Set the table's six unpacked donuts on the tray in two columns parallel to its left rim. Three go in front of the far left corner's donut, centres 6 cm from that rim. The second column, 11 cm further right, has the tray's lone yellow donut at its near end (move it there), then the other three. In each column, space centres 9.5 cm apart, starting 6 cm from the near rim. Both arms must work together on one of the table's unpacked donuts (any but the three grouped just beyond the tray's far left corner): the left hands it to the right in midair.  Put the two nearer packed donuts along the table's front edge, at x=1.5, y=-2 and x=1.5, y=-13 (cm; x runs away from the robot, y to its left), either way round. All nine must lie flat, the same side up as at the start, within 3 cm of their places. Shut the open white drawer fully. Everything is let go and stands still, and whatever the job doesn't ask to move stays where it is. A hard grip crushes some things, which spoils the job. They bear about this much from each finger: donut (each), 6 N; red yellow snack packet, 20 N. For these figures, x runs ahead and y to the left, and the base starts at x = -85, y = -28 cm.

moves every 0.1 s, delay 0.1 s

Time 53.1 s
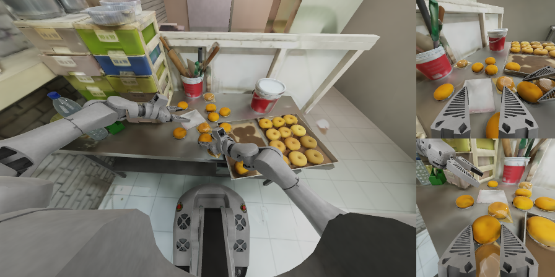C554 R495644356452560564581502559077e583597231 L462621386566558548553509416099e382543267 E500554

hold
hold
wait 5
R507488505e500500504
R522462514500503500500e501500513
R531443514500503500500e501500519
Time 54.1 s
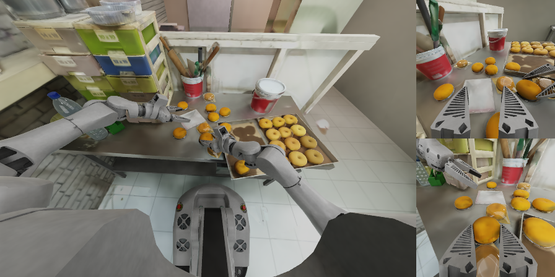C554 R498639358453560564581502558075e583597232 L462621386566558548553509416099e382543267 E500554

R526452508e501500516
R509479500e500500507
R500497497
R499501497
R499501498
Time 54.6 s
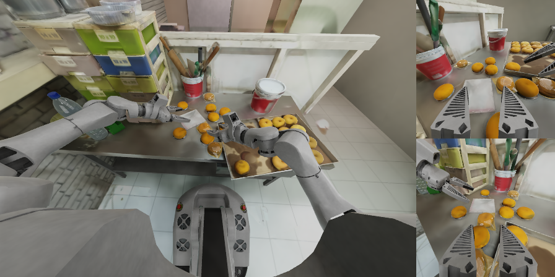C554 R506625361454560565583502556075e583597236 L462621386566558548553509416099e382543267 E500554

R499501498
R500502498
R499501498
hold
R493512498e499500496
R477537493e498501487
R468558487500498500500e498501480
R475551484e499500482
R490525491e500500491
R498511495
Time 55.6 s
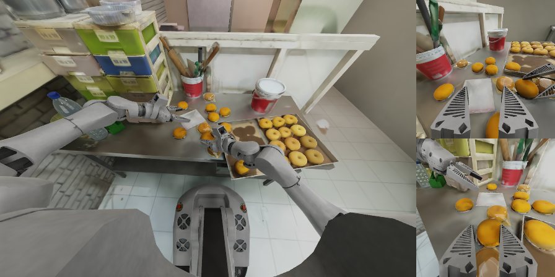C554 R495640357452559565581502558075e582597232 L462621386566558548553509416099e382543267 E500554

R500509494
R500508494
R499508494
R499508494
R500508494
R499508494
R499508494
R500508494
R500508494
R499508494
R499508495
R499508495
R500508494498499499525
R500508494498499499525
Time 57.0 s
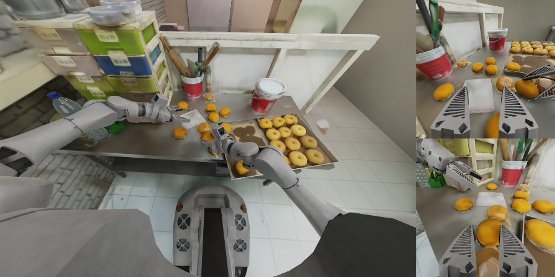C554 R495641357452559565581502558081e582597231 L462621386566558548553509416099e382543267 E500554

R500506496499499499513
R499503498
hold
hold
hold
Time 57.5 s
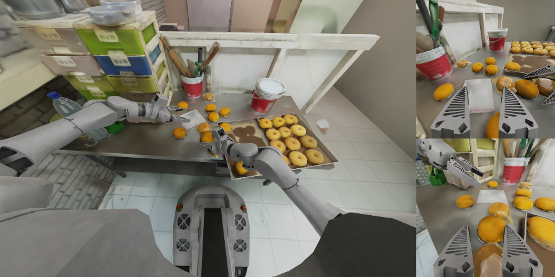C554 R495643355452560564581502559099e583597231 L462621386566558548553509416099e382543267 E500554

R502502505e500500502
R505507512e498501505
R506508515e498501507
R505500514e499501505
R504495510
R503495507
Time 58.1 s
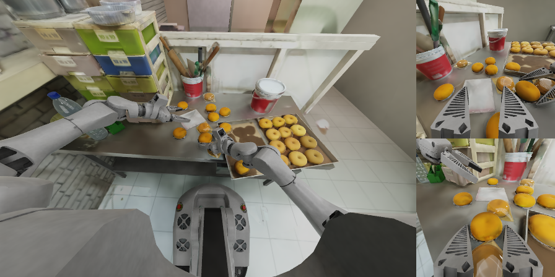C554 R495647357452561562580503560100e582598233 L462621386566558548553509416099e382543267 E500554

R503495507
R503495506
R503495506
R502496505
R501497503
R500498502
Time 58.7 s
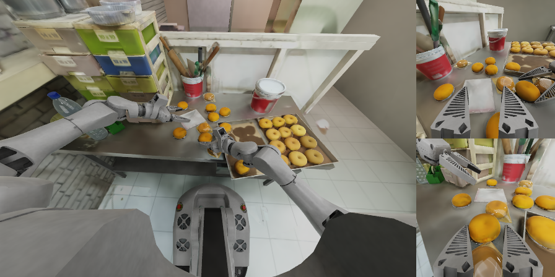C554 R496647359452561563581502559100e582598233 L462621386566558548553509416099e382543267 E500554

hold
hold
hold
R498500500e498501500
R492500501e494502502
R489501500e493502503
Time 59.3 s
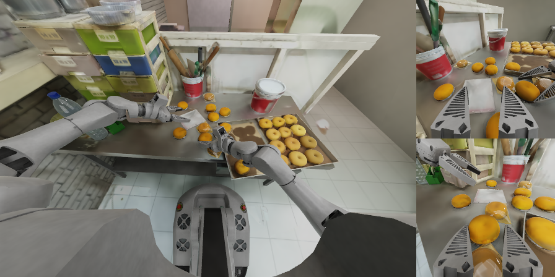C554 R495645360452560564581502559100e582598233 L462621386566558548553509416099e382543267 E500554

R493503498e496501501
R498504497
R499505496
R499505496
R499505496
R499505496
R499503497
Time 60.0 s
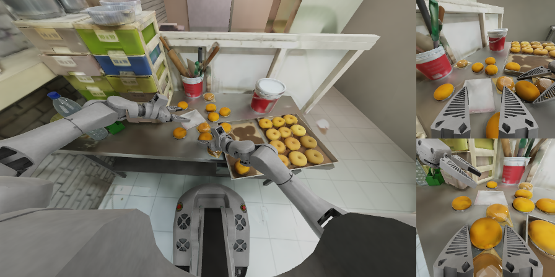C554 R494645360452560564581502559100e580598234 L462621386566558548553509416099e382543267 E500554

R499502498
hold
hold
hold
hold
R500500500500500500477
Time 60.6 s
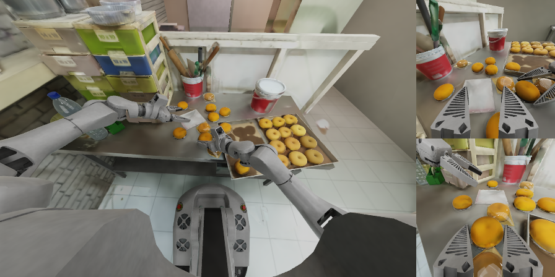C554 R493646360452560564581502559100e580598234 L462621386566558548553509416099e382543267 E500554

R500500500500500500477
R500500500500500500492
hold
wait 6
R500492500e499500501
R499475501e495501506
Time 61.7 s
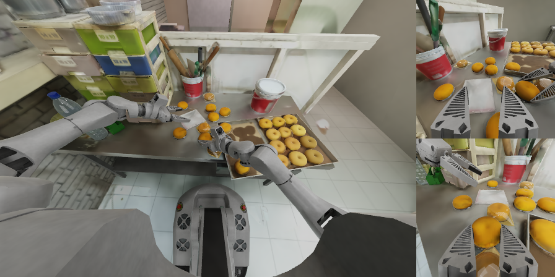C554 R493646359452561563581502559078e579598235 L462621386566558548553509416099e382543267 E500554

R498459501e491502510
R498462501e492502509
R499480501e496501505
R500493502
R500497502
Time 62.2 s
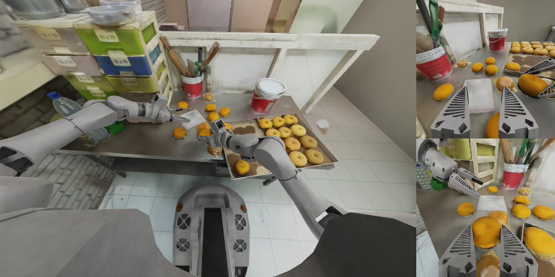C554 R493634359452561563581502559078e577599237 L462621386566558548553509416099e382543267 E500554

R501497502
R501497501
R501497501
R500498501
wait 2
R510499505500501500500e504499503
R536494517499503500500e515496508
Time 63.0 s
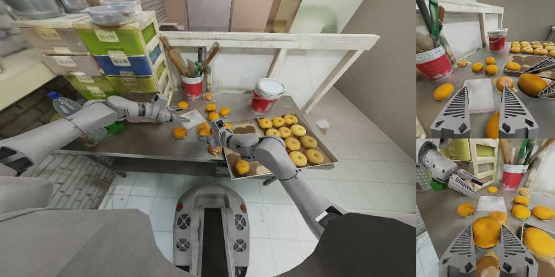C554 R494633360452561564581502559078e578598238 L462621386566558548553509416099e382543267 E500554

R564486527498505499500e527492514
R579475531499506499500e535487517
R578465529501506499500e538484516
R564464521502504499500e533484513
R539474511e522488508
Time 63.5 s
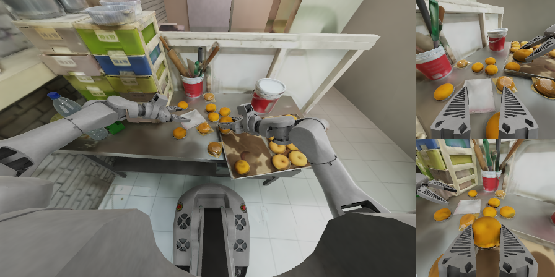C554 R528620373459561568587503550078e591594244 L462621386566558548553509416099e382543267 E500554

R514490503e509495503
hold
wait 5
R502504502500501500500e500501497
R508514507500502501500e503499494
R517528514499503502500e508497491
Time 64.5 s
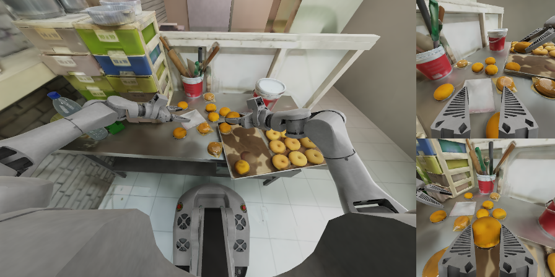C554 R536617377460560569587502549078e597591245 L462621386566558548553509416099e382543267 E500554

R525542515498504502500e511495488
R533548515499504500500e513494486
R537550511500503499500e514493486
R538547506500502498500e513493487
R533539502e510494489
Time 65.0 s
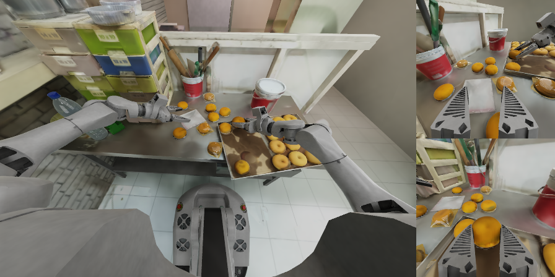C554 R550635384462560571589503545078e602588241 L462621386566558548553509416099e382543267 E500554

R521526499500501498500e507496493
R509513498e503498495
R502506498
R501504498
R501504498
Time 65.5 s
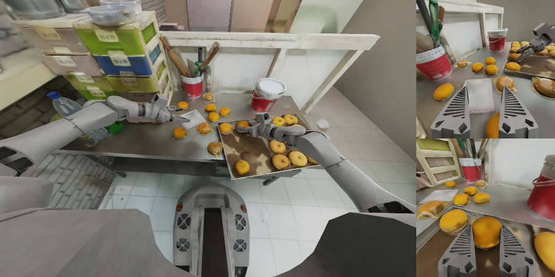C554 R557643384464560571590502544078e604587238 L462621386566558548553509416099e382543267 E500554

R501504498
R500503499
R500502499
hold
R500501500500500500519
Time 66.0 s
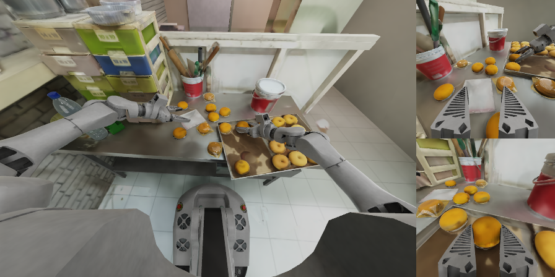C554 R557644384464560571590501544078e604587238 L462621386566558548553509416099e382543267 E500554

R500500500500500500519
R500500500500500500510
hold
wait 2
R494491509500498500500e495503511
R481470528500496500500e484508535
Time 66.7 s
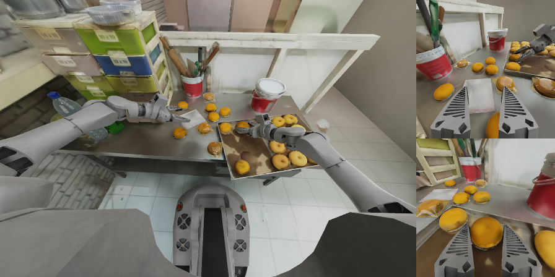C554 R556644384464561571589501545095e602587241 L462621386566558548553509416099e382543267 E500554

R470450542500495500500e474508555
R473449538501496501500e477504550
R485469521e488500526
R495489506
R499499500
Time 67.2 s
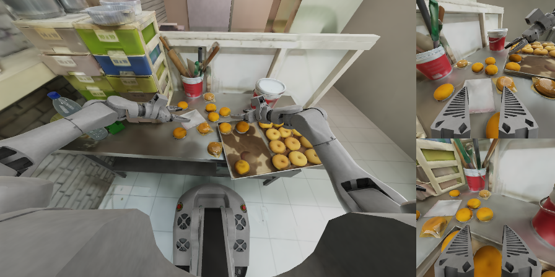C554 R548628397460560569587501549095e596589256 L462621386566558548553509416099e382543267 E500554

hold
hold
R498499508e495501507
R495500527501500501500e482502521
R487501546502499502500e468502537
R472497554502496503500e458497549
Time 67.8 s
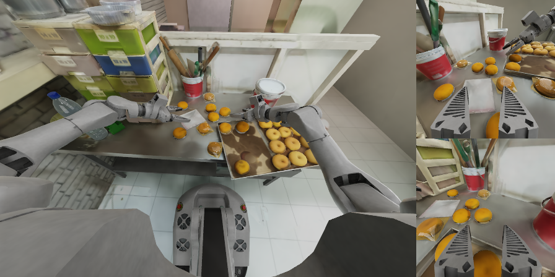C554 R546631405460560569587501550095e589589263 L462621386566558548553509416099e382543267 E500554

R458494551501492502500e454490553
R454492540500491501500e458485547
R464490525500494500500e472487532
R482491512e488493514
R495495504
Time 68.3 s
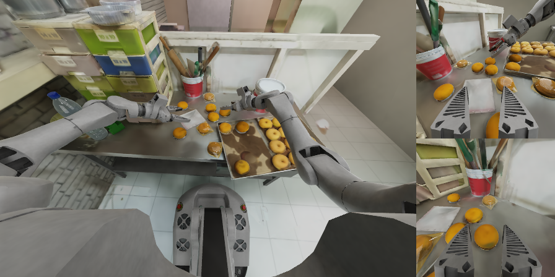C554 R530630421453561564581501559095e574586281 L462621386566558548553509416099e383543267 E500554

hold
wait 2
R499510502e498500500
R499532503e494502498
R500549501e492504496
R500544498e493504496
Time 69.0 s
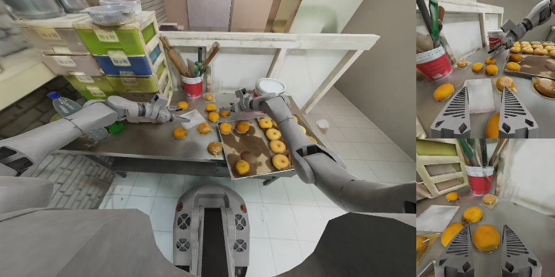C554 R530637423453560564581501559095e572586281 L462621386566558548553509416099e383543267 E500554

R500524497e496502498
R500507498
R500502499
hold
hold
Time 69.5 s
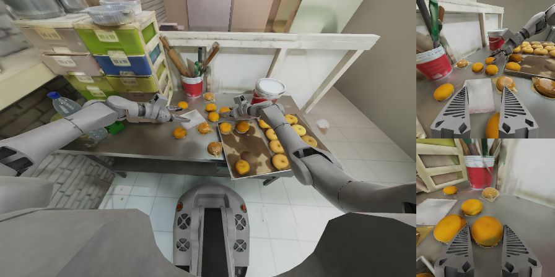C554 R530645422453560564581501559095e571587280 L462621386566558548553509416099e383543267 E500554

hold
R500501499500500500478
R500501499500499500478
R500500500500499500492
hold
hold
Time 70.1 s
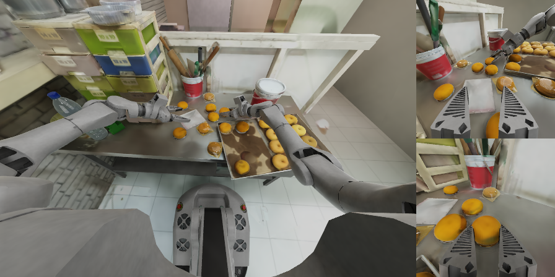C554 R530646422452560564581501559073e571587280 L462621386566558548553509416099e383543267 E500554

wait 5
R500500500500500500510
R499500500500500500510
R499500500500500500506
hold
hold
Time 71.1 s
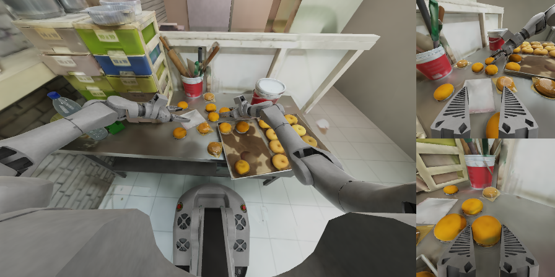C554 R530646422452561564580501559082e571587280 L462621386566558548553509416099e383543267 E500554

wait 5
R500500500500500500490
R500500500500500500490
R500500500500500500495
hold
hold
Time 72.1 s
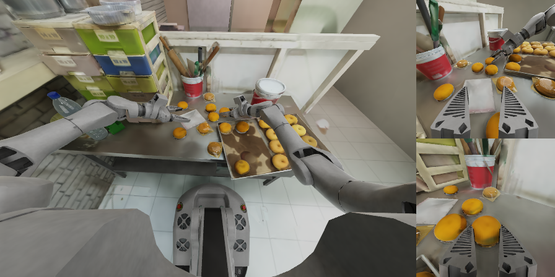C554 R530646422452561564580501559073e572587280 L462621386566558548553509416099e383543267 E500554

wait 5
R504497497e504502497
R515489490500500502500e514504490
R527481477500498503500e526506481
R534473465500496502500e536506473
R531468454499494501500e541504469
R524467446499492499500e542500467
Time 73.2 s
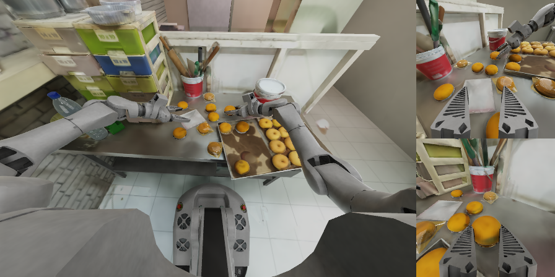C554 R541632410447558562577503564073e583588271 L462621386566558548553509416099e382543267 E500554

R516471445499491498500e539497469
R508479451499492497500e531496474
R503489466498494498500e519496483
R500497483498497499500e508498493
R501500495
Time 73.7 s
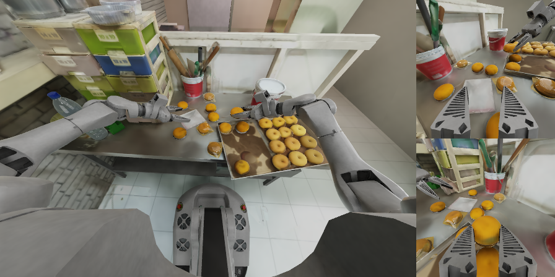C554 R544622391442561554569501572073e596587261 L462621386566558548553509416099e382543267 E500554

R501500498
R502501498
R502501498
R501500499
hold
hold
